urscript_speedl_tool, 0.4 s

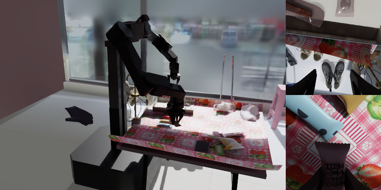R 208 725 1461, -2 100 1, 93 2 38, 30. L 251 634 1976, 0 100 0, -100 0 8, 52. Base. Camera 778, 0 34 94, 100 0 0

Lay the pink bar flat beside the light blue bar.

speedl(in_tool([0.033, -0.059, 0.000, 0.00, -0.01, -0.67]), a=5) # right
rq_move(191) # right
speedl(in_tool([0.000, 0.000, 0.000, 0.00, 0.00, 0.00]), a=5) # left
rq_move(122) # left
set_base([0.000, 0.000, 0.000])
